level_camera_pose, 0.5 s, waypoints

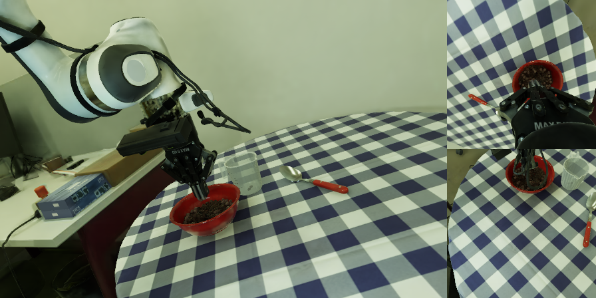R -133 257 568, 1 100 0, -93 1 36, 6. Camera 348, -10 30 95, 95 32 0
R467564392501600500407501536006

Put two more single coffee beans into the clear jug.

R484556420501600500407501536000
